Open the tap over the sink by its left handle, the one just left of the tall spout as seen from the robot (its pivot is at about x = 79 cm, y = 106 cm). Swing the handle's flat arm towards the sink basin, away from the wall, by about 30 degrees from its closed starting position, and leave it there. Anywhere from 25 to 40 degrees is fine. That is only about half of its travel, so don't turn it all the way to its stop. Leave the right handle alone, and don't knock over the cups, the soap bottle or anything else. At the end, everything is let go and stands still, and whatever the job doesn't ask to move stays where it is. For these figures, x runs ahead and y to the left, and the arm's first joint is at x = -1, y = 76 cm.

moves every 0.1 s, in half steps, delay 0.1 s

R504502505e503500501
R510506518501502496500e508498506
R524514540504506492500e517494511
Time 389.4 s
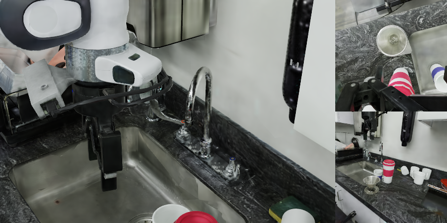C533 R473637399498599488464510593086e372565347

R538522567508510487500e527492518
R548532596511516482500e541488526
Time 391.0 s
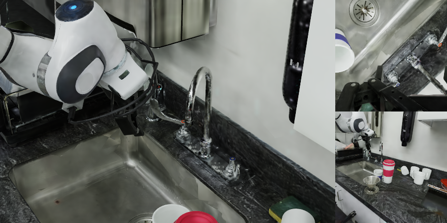C533 R482666489529587540508456589086e403565376

R449530629544524519500e547530564
R453522611541522520500e541528558
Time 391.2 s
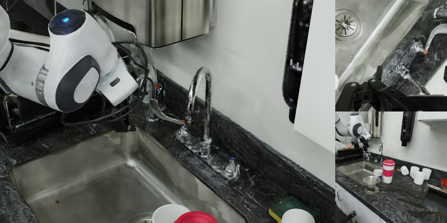C533 R477669499528583549515446583086e406567381

R462516591536520517500e531526548
R470510572528516514500e524522540
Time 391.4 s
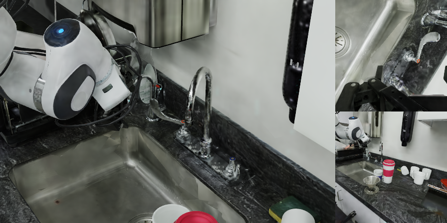C533 R473671506527579555521439576086e409569385

R481504551518512511500e518516528
R492498532511508507500e512510517
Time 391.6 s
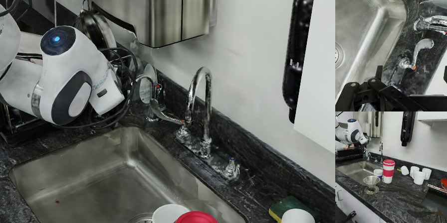C533 R470673511527576559526435572086e410570387

R501492521508504504500
R503490516505502502500
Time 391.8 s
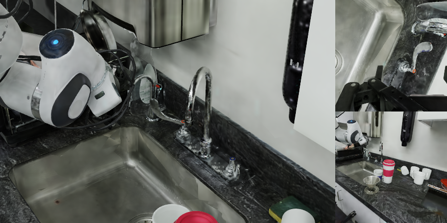C533 R469673512526575560528434570086e411571388

R505492513
R508492510
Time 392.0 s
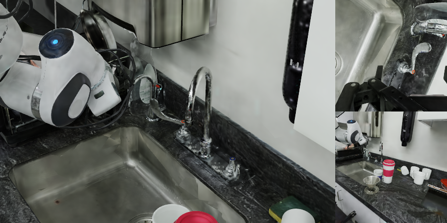C533 R469673513526575561529434569086e411571388

R508494510
R507496508
